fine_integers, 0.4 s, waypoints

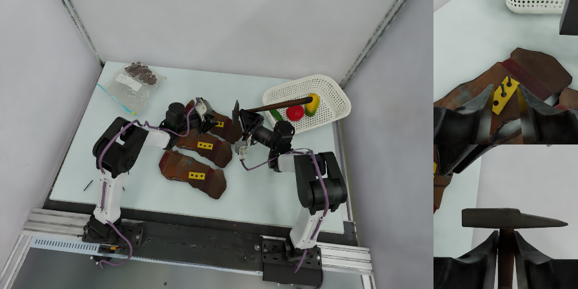R 453 -98 164, 49 87 -8, 5 6 100, 20. L 477 10 76, 54 -81 -20, -84 -55 -5, 30. Camera -91 -43 955, 46 3 -89, 10 -99 2
45299,-9786,16359,5506,20197,18674,1961,47679,962,7607,18018,-10276,15150,2963

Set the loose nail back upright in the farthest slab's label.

45288,-9790,16355,5486,20184,18679,0,48069,2209,10150,17464,-10553,15588,2954
